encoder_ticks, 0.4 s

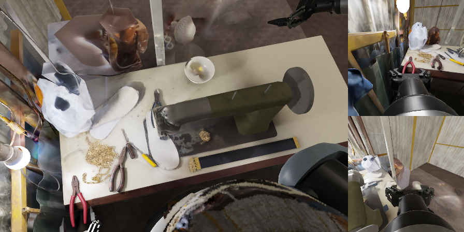R joints -84 30 85 85 21 -33 -77, 420 -580 285, 72 37 -59, 48 -88 3, 103. L joints 118 -68 -40 -119 -19 -2 8, 294 272 14, 88 -18 -45, -21 -98 -1, 88. Camera 106 16 927, 29 -20 -93, -57 -82 0
1089,2393,3020,3014,2285,1677,1175,103,3395,1279,1591,690,1829,2020,2135,88

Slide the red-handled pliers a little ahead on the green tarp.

1089,2393,3020,3014,2285,1677,1175,103,3385,1278,1599,702,1834,2017,2134,49
